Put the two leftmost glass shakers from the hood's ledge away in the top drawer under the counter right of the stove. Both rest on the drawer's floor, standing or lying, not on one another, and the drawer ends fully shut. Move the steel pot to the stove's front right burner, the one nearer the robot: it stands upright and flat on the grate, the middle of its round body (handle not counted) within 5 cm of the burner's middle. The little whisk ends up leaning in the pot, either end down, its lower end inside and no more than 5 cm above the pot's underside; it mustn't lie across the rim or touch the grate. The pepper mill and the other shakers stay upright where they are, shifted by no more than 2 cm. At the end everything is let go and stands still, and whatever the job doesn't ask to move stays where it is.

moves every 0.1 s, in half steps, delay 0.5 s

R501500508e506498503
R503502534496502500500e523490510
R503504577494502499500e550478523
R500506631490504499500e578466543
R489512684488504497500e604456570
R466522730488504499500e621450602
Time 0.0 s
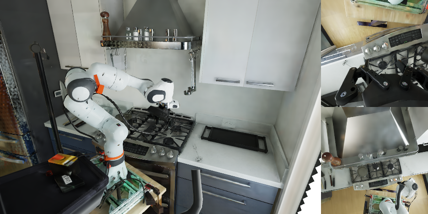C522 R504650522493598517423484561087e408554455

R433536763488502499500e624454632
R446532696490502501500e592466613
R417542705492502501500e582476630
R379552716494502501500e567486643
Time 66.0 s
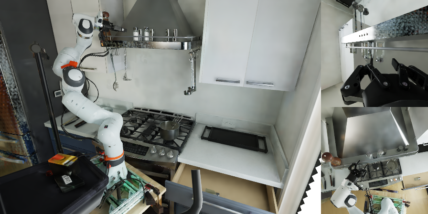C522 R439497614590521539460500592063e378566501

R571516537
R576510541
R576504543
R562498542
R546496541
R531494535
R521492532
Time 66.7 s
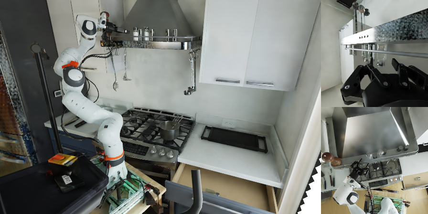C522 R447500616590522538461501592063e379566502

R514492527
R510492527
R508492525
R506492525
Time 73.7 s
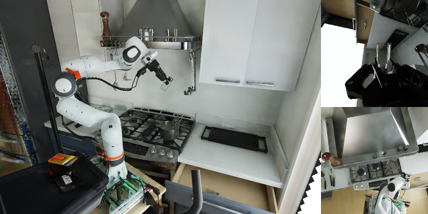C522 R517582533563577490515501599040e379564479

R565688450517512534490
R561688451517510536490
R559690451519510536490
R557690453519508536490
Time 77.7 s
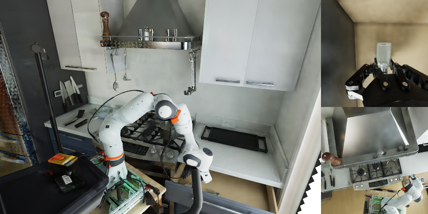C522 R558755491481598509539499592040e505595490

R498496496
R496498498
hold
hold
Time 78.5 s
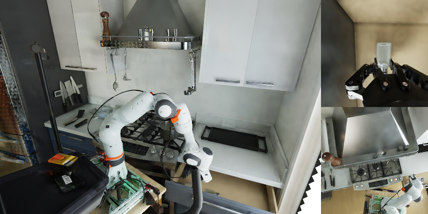C522 R558754491481598508539500592040e505594491

R502500500500500502518
R502500500500500502518
R500500500500500502518
R500500500500500502512
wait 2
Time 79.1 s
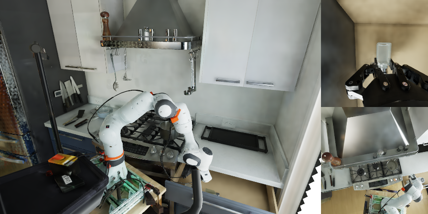C522 R558754491481598508539500592040e505594491

hold
hold
hold
hold
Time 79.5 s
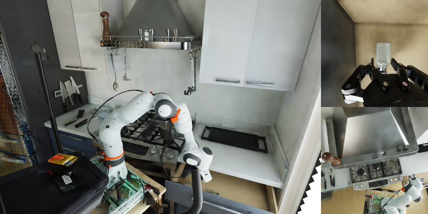C522 R558754491481598508539500592058e505594491

hold
hold
R502474500
R500446500
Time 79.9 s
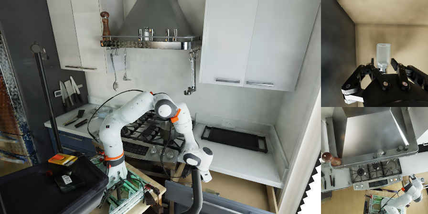C522 R557754491480598508539500592058e505594491

R505400494500492496500
R503362488499486494500
R505334468497466488487
R504320452496446484487
R502326438496434480481
R496340431498428478491
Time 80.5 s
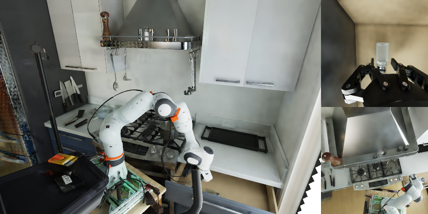C522 R559750492481598508539500592058e503590491

R488384418502426476485
R481420406506426474493
R478464391509426473487
R481492386511426469493
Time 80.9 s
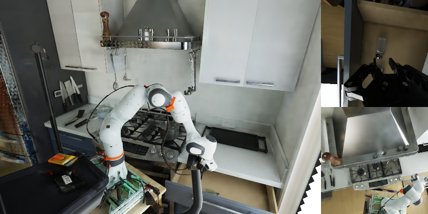C522 R565726486488599503521499598045e494576490

R482508388515426467488
R486512390515426467494
R492510391515428465489
R498510389515428465494
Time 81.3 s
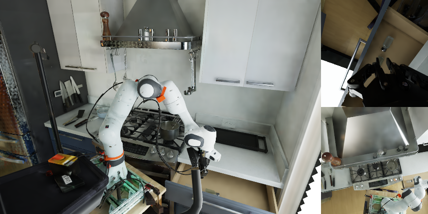C522 R565711474497600503486497599028e484565483

R502518392515428463488
R508526392515428463492
R518568413517432465491
R528606436519434470500
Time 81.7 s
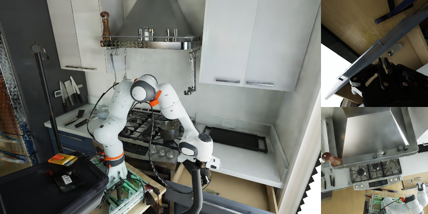C522 R562712456507599512451492587016e480564469

R542642478521444474500
R553662509520454478500
R562630542516468483500
R567592560511478487500
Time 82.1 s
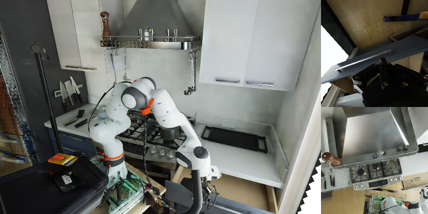C522 R558714439514596523424495564002e477568453

R570546569505488488500
R568516569499492490500
R571502583495496489500
R571500597495500491500
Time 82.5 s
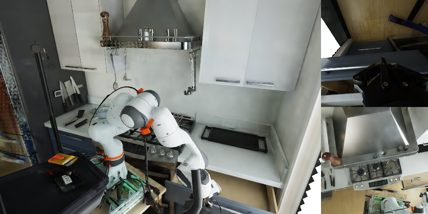C522 R560734438514592536410496544000e481581440

R581498626497502492500
R587496645499502492500
R592496655499502492500
R592496657501502490500
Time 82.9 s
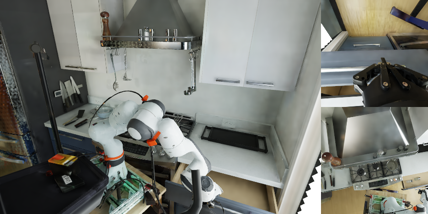C522 R566740449513591540408496539000e487590439

R590496653501502490500
R587496647501504490500
R577496624501504492500
R569496603501504492500
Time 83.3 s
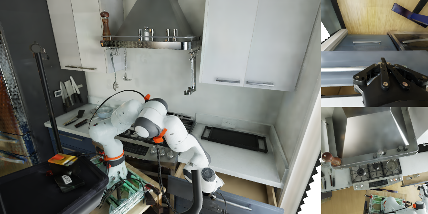C522 R573740465512591539408496538000e493591446

R559496576501504492500
R551498553501506492500
R545502536501506492500
R541504530501506492500
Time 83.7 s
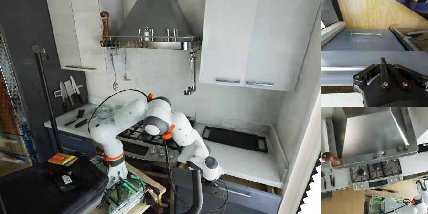C522 R582740486512591539407497537000e499593455

R541504530499506492500
R541502534499504492500
R539502530499504492500
R536500523499504492500
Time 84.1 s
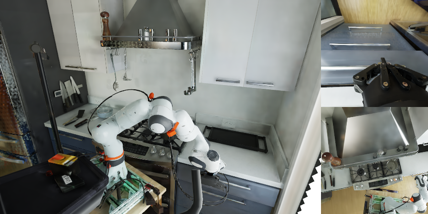C522 R586739497512591539407496537000e502595461

R533500517501504492500
R529500511501504492500
R529500509501504492500
R527500509501504492500
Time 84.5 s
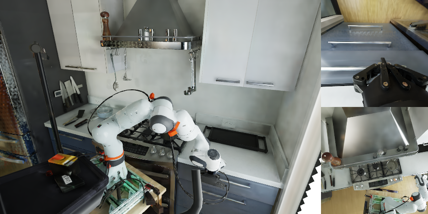C522 R588739500512591539407496537000e503596463

R527498509501504492500
R521498510501504492500
R515496511501502494500
R511494513
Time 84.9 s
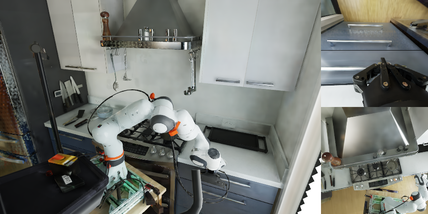C522 R589740501512591539407497537000e504597464

R509492513
R507492515
R507492515
R507492513
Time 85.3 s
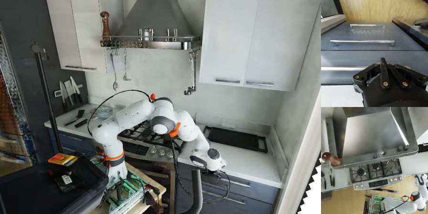C522 R591740500516591538408499539000e504598464

R507492513
R507492515
R507492515
R507492515
R507492513
R497490490502500498514
R487490467502500498514
R477480448502500498530
R462474432502498500521
R455462425502496502536
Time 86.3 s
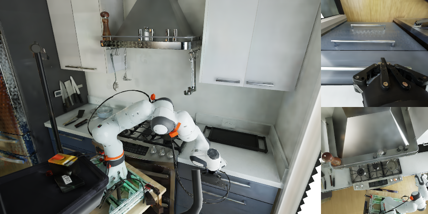C522 R591740500516591538408500539000e504598464

R445450427500496504529
R441438438500494504539
R436428450499492506530
R434424456499492508538
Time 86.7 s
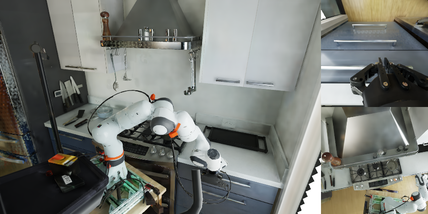C522 R593739497518590538409501541022e503597462

R432424457499492508530
R433444464499492508521
R437466470499494508512
R440484476499494508500
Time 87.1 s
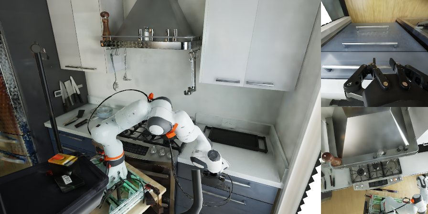C522 R593732490521590538409503542058e500593457

R444494481499494508500
R446498481501494508500
R450496481501494508500
R456494482499494506500
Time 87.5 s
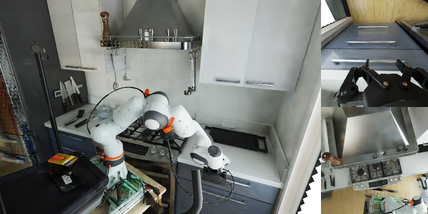C522 R592724487521590538409503542088e496587456

R469494487500496504500
R482494494
R494498501
R502500504
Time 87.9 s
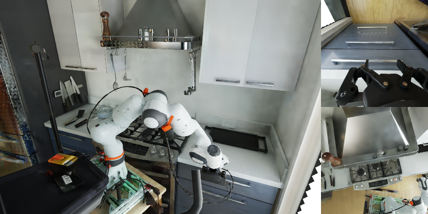C522 R588724486519590539409502541087e494584456

R504502504
R506504503
R506504501
R506504501
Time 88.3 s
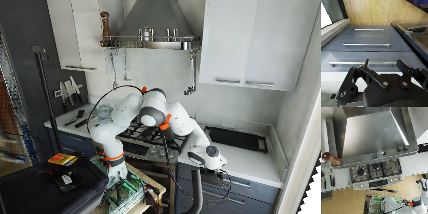C522 R584723484517591539408500539087e492582455

R506504501
R506504501
R506504501
R506504501
R506504501
R506504501
R506504501
R506504501
R506504501
R504504500
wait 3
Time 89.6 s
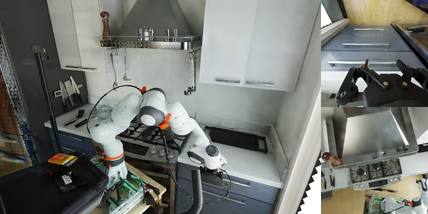C522 R584722484517591539408500539087e492582455

hold
hold
hold
hold
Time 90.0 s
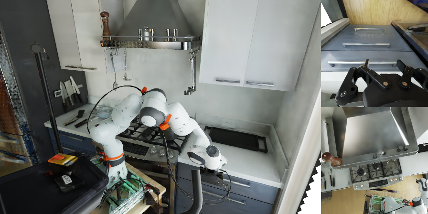C522 R585723484517590539408500539087e493583455

done
